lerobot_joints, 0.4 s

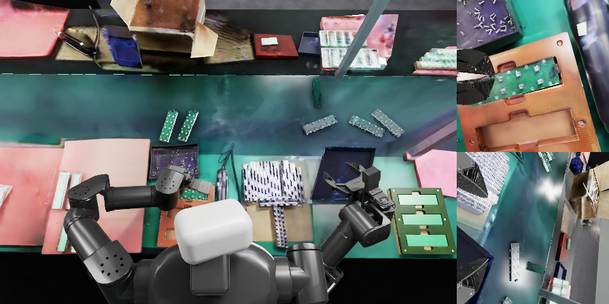R joints 3 -7 -47 -129 31 48 92, 381 -446 237, 77 31 -56, 37 -93 -1, 92. L joints -64 45 -99 -122 -20 66 -70, 350 163 51, 3 7 -100, -95 32 0, 4. Camera 38 -44 1337, 35 0 -94, -2 -100 -1
{"right_j1.pos": 2.6, "right_j2.pos": -7.4, "right_j3.pos": -47.3, "right_j4.pos": -129.0, "right_j5.pos": 30.6, "right_j6.pos": 48.1, "right_j7.pos": 92.5, "right_grip.pos": 100, "left_j1.pos": -63.7, "left_j2.pos": 44.6, "left_j3.pos": -99.4, "left_j4.pos": -122.2, "left_j5.pos": -19.9, "left_j6.pos": 65.6, "left_j7.pos": -69.7, "left_grip.pos": 4}

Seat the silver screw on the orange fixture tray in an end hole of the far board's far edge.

{"right_j1.pos": 2.6, "right_j2.pos": -7.4, "right_j3.pos": -47.3, "right_j4.pos": -129.0, "right_j5.pos": 30.6, "right_j6.pos": 48.1, "right_j7.pos": 92.5, "right_grip.pos": 100, "left_j1.pos": -64.4, "left_j2.pos": 44.6, "left_j3.pos": -99.6, "left_j4.pos": -122.8, "left_j5.pos": -20.0, "left_j6.pos": 66.0, "left_j7.pos": -70.5, "left_grip.pos": 0}
